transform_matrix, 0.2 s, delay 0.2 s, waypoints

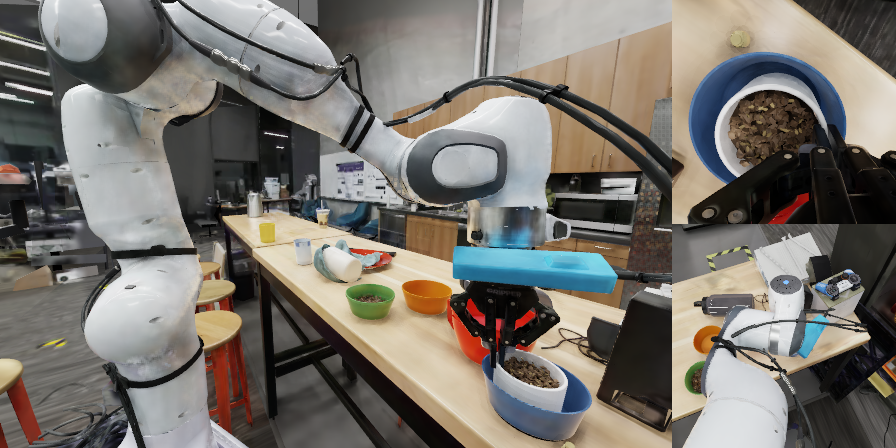R 458 209 67, 1 -2 -100, -100 -8 -1, 6. Camera 440 -202 320, -50 85 -15, 87 50 -3
matrix: 0.082 -0.997 0.013 0.458 -0.997 -0.082 -0.016 0.209 0.017 -0.012 -1.000 0.067; gripper: 0.006

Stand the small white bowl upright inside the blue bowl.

matrix: 0.073 -0.997 -0.003 0.461 -0.997 -0.073 -0.002 0.208 0.002 0.003 -1.000 0.066; gripper: 0.002
